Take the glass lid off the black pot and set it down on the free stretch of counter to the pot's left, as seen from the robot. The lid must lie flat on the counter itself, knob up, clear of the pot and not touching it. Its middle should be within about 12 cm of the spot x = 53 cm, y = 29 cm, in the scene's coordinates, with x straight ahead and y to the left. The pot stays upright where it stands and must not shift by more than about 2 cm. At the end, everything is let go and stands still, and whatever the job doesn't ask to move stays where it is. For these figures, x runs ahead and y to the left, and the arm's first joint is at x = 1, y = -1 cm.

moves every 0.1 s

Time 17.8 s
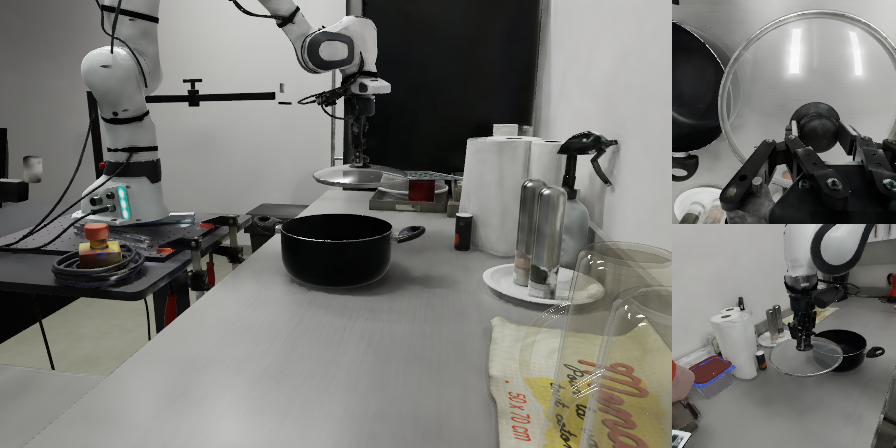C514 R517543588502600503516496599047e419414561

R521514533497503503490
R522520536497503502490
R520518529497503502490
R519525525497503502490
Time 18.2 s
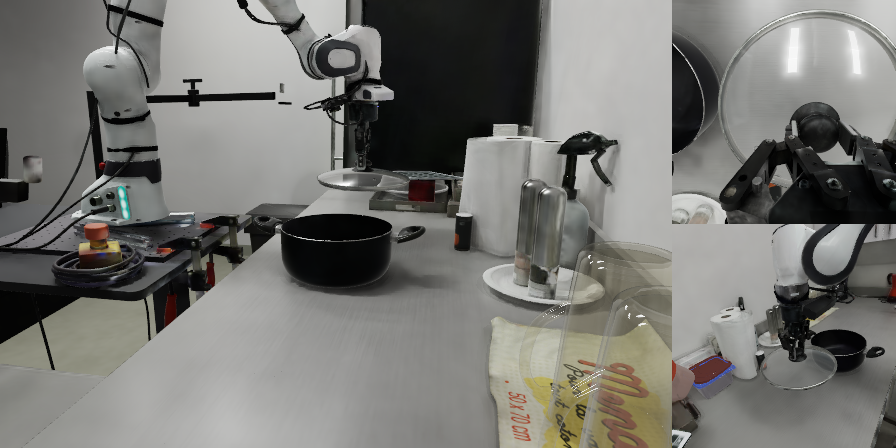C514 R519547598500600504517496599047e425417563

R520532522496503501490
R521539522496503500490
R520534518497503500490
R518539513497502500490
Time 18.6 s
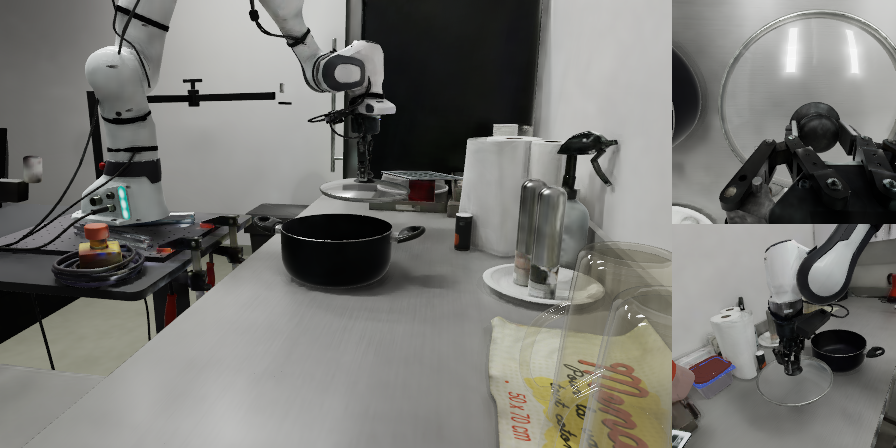C514 R521556605499600503517497599047e432422566

R517542507497502500490
R517546504496502499490
R515540502496503499490
R514538502496503499490
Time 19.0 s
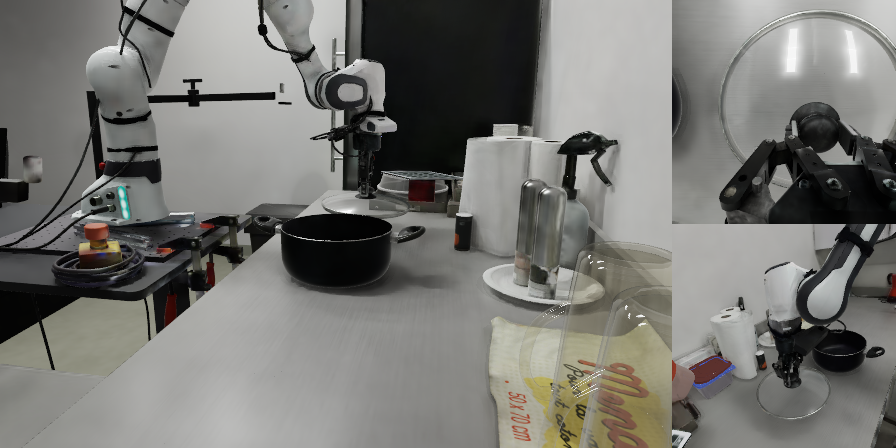C514 R522567607499600504517497598047e439428567

R513533501496502499490
R513528500496502499490
R513525499496502499490
R512522498496502499490
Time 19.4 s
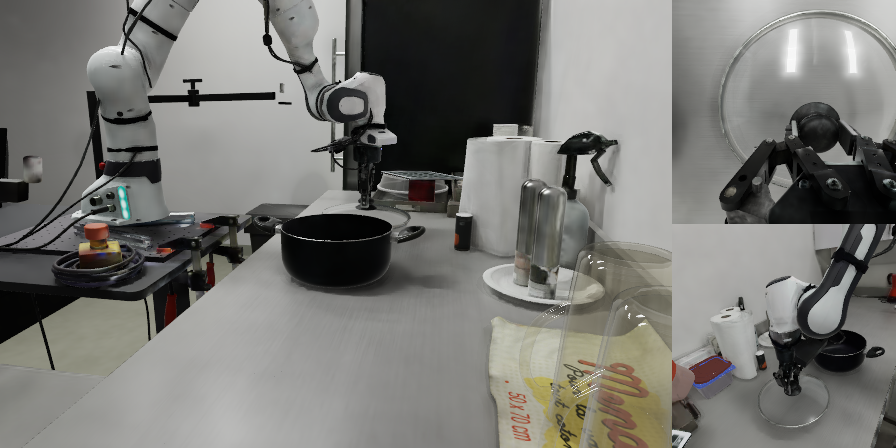C514 R522574607499600504517496598047e443432568

R512519498496502499490
R511517498496502499490
R511516499496502499490
R510515499496502499490
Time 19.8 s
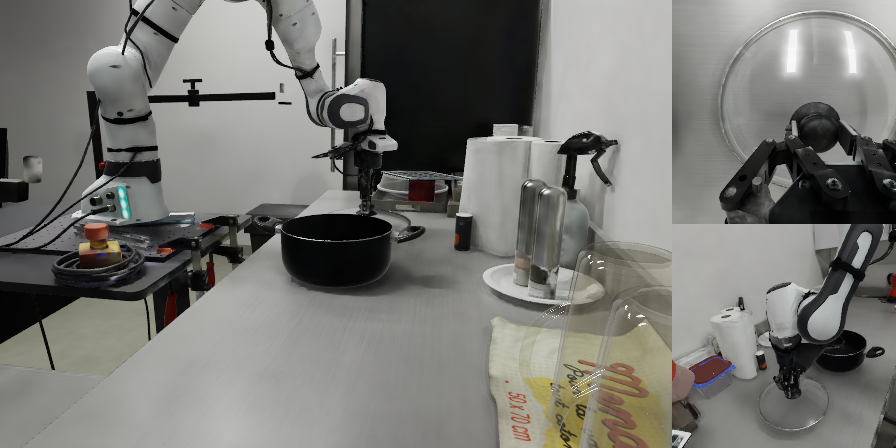C514 R522578607499600504517496598047e444434568

R510516499496502499490
R510513498496502499490
R510511498496502499490
R509508498496502499490
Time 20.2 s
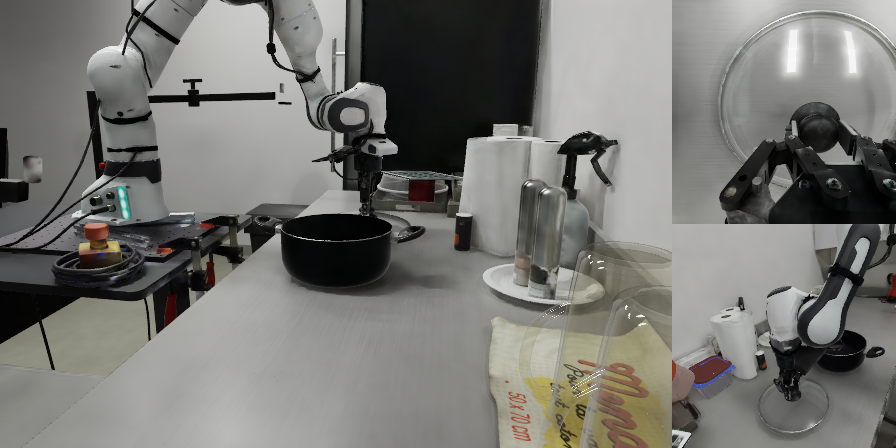C514 R523580607499600504517496598047e446436569

R509506498496502499490
R509506498496502499490
R509506498496502499490
R507505498496502499490
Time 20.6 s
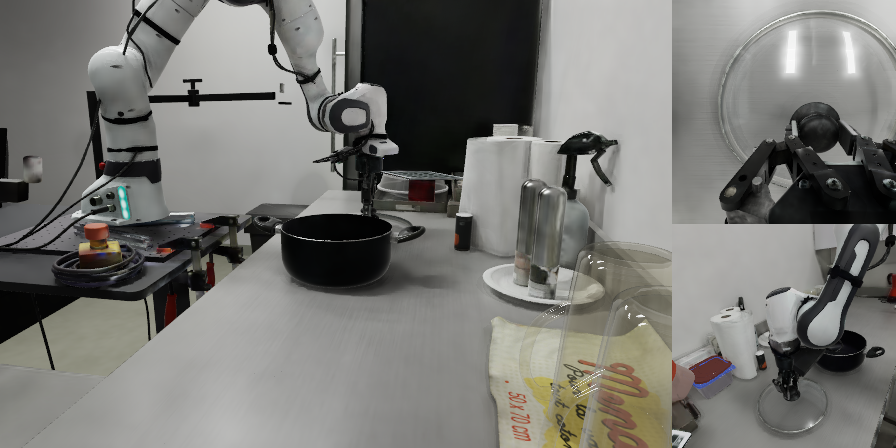C514 R524581607500600502518498598047e446437569

R505504499497501500490
R502503499
hold
R498499498
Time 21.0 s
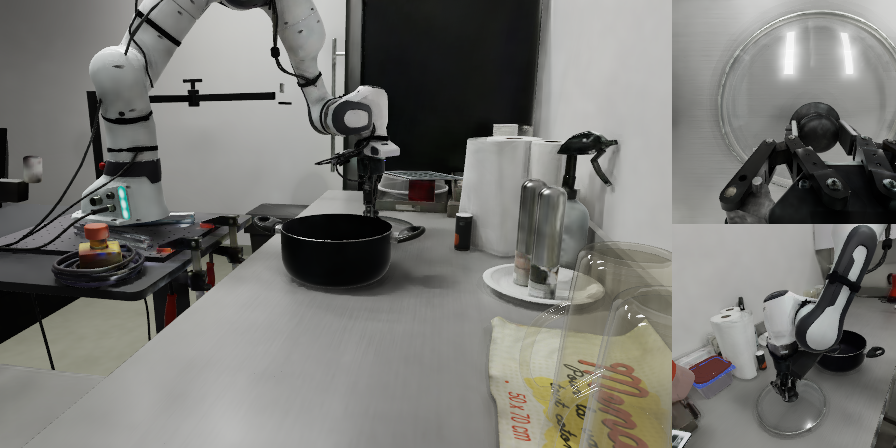C514 R525582607501600501519499598047e447438571

R498498498
R498498499
R498498499
R498498499
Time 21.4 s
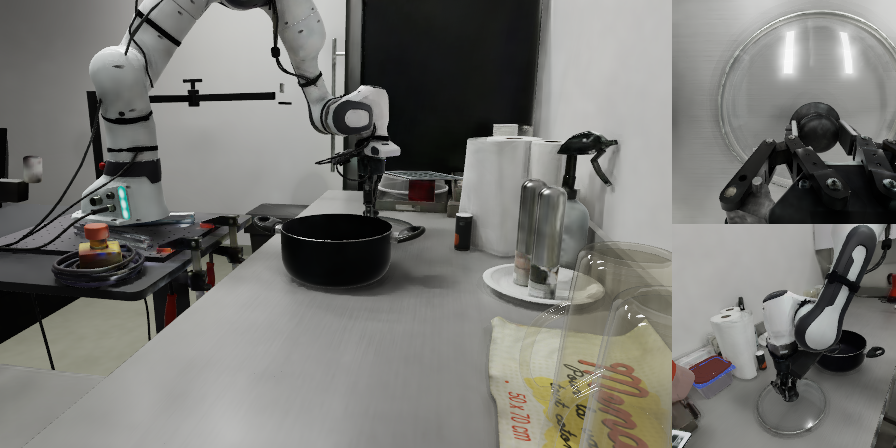C514 R525582607500600500519500598047e447438571

R498498500
R498501500
R498504500
R498506500
R498509500
R499512500
R499513500
R501513500
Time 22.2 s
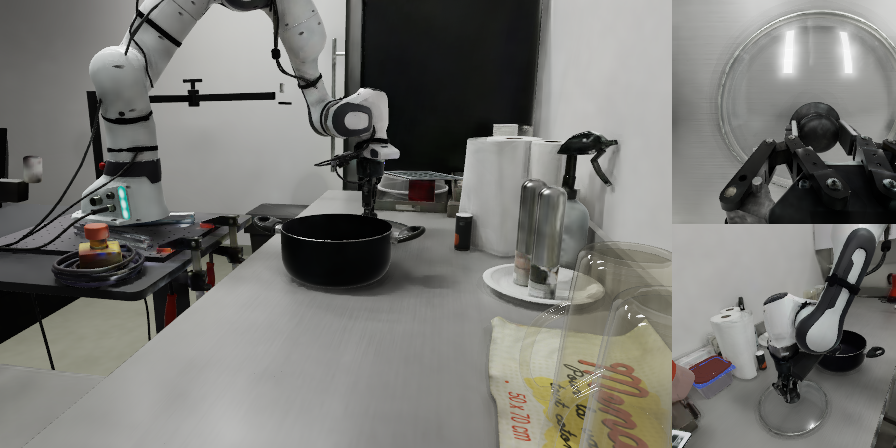C514 R524584606499600500519501598047e448439571

R502514501
R503513502
R503516502
R503518502
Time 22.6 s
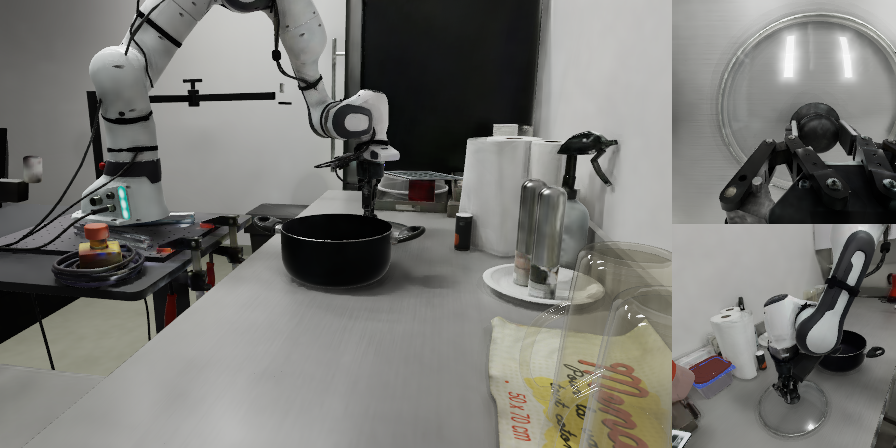C514 R524585606499600500519501598047e448440571

R503519502
R502522501
R501525501
R501527501
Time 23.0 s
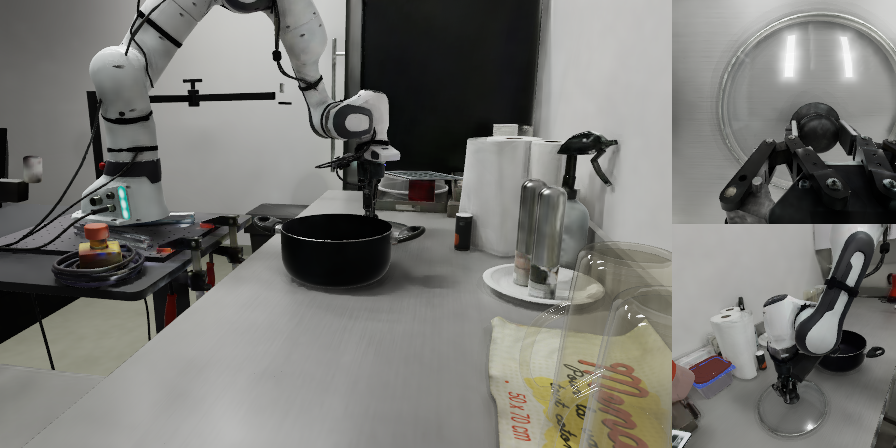C514 R525585607499600500519501598047e448440571

R500500500500500500490
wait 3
R500500500500500500540
R500500500500500500540
R500500500500500500540
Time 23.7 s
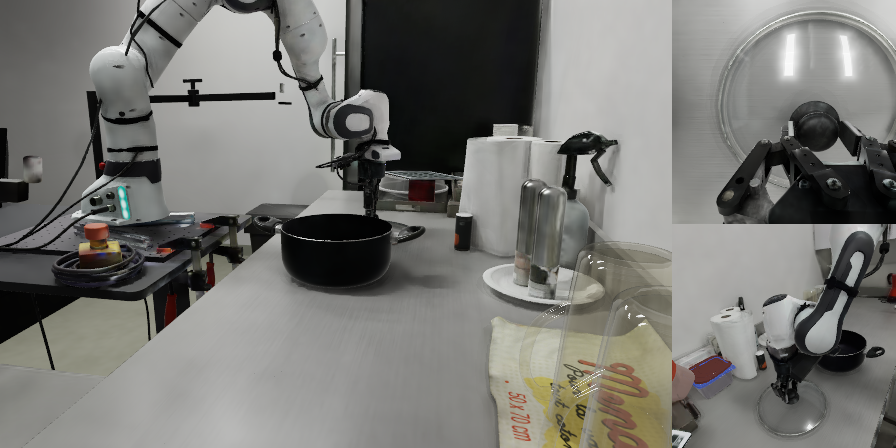C514 R525585607500600500519500598054e448440571

R498501500500500500533
R496503499500500501523
R495504499500500501514
R496504499
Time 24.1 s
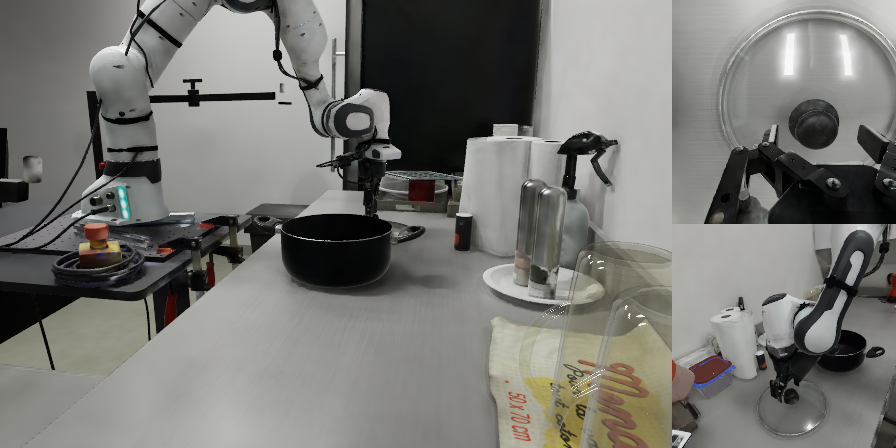C514 R526584607500600499519501598087e448440571

R497503499
R497503500
R497503500
R498502501
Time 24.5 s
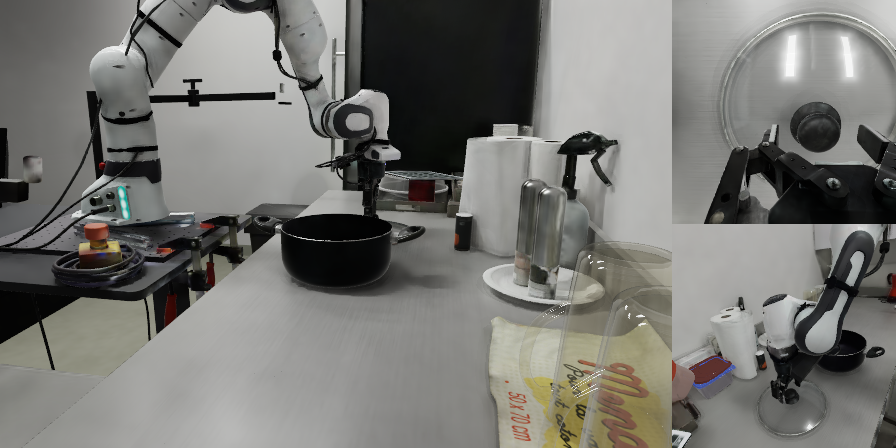C514 R525585606499600499519501598087e448440571

hold
hold
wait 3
R501476501
R502453501
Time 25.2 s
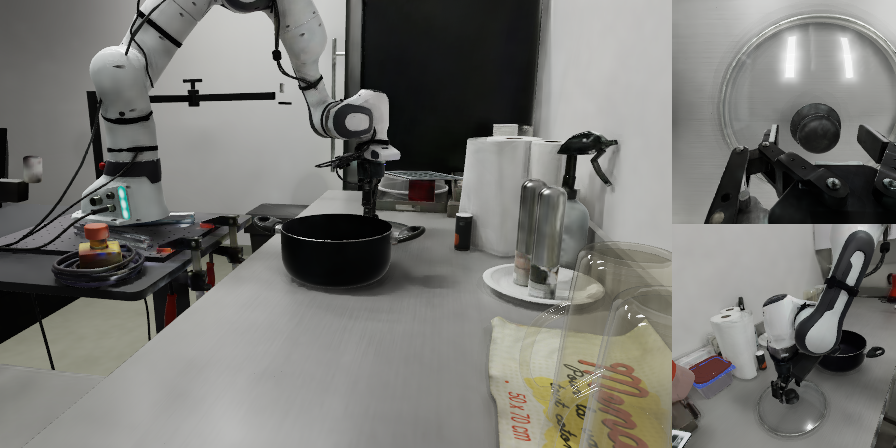C514 R525585606499600499519501598087e448440571

R501430501
R497414500
R492432498
R489456496
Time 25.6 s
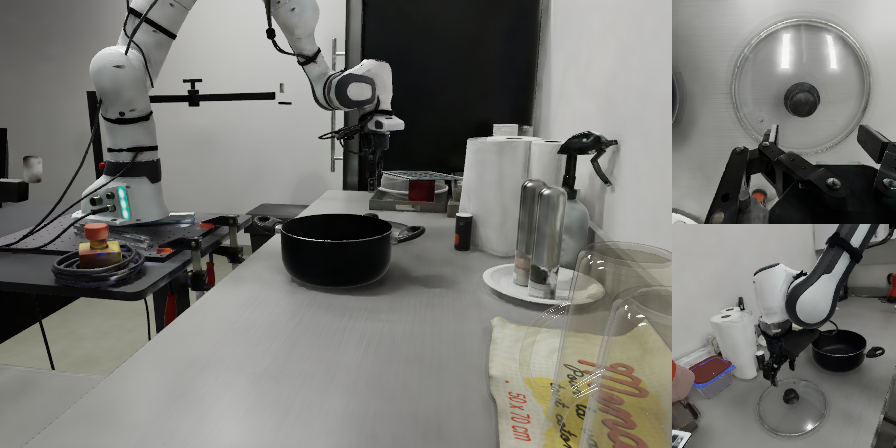C514 R528566608501600500520500598087e440430570

R488481494
R489496495
R491500496
R495498497
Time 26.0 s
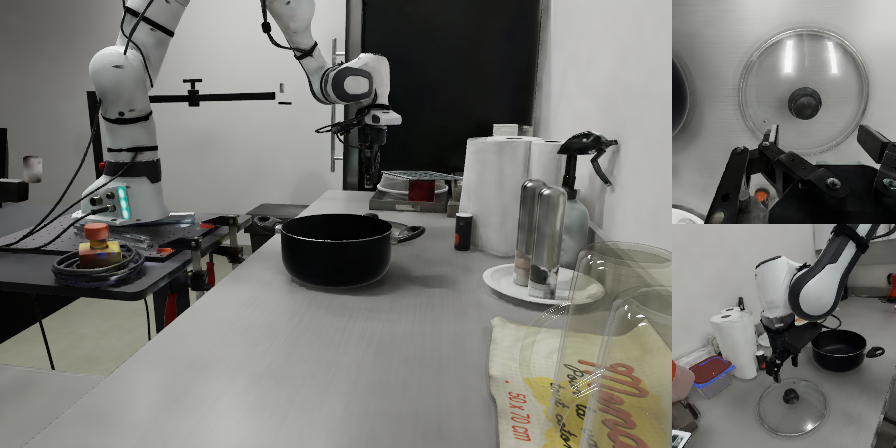C514 R525562607500600499519501598087e438428569

R498496498
R500495500
R500495501
R500497501
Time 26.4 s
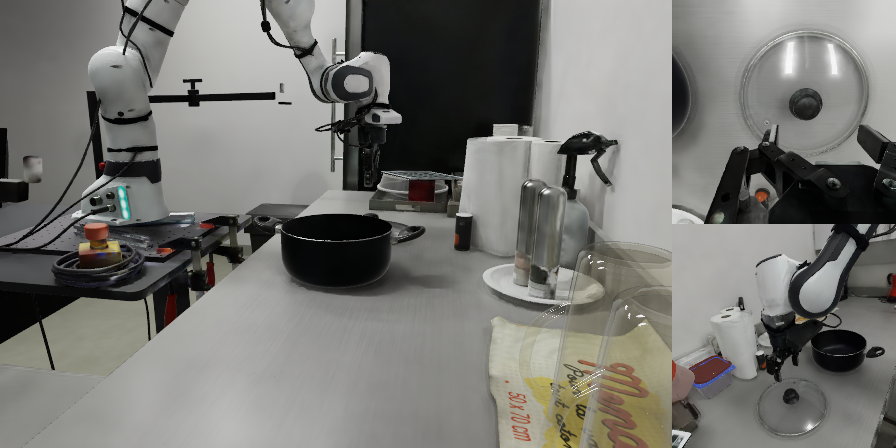C514 R525561607499600500518500598087e437427568

hold
hold
hold
hold
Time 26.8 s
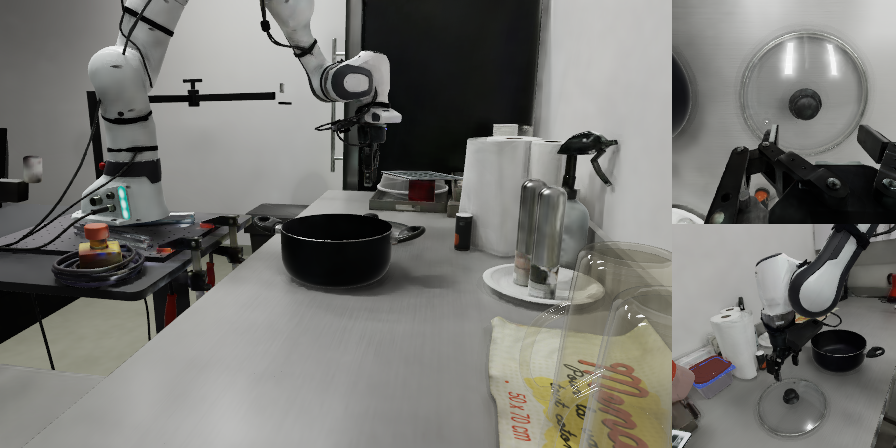C514 R525561607499600500518500598087e437427568

hold
hold
hold
hold
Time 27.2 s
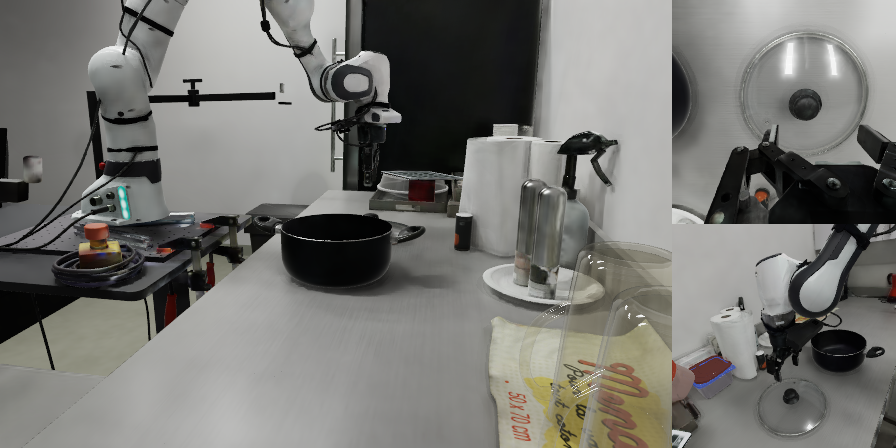C514 R525561607499600500518500598087e437427568

hold
hold
hold
hold
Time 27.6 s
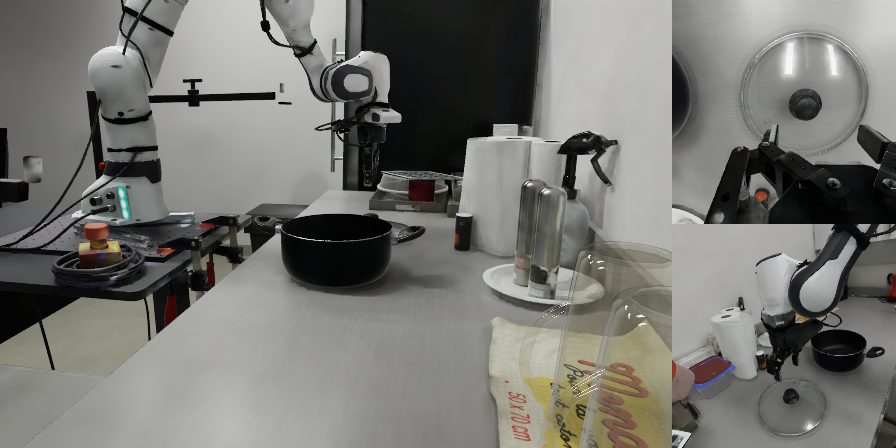C514 R525561607499600500518500598087e437427568

done
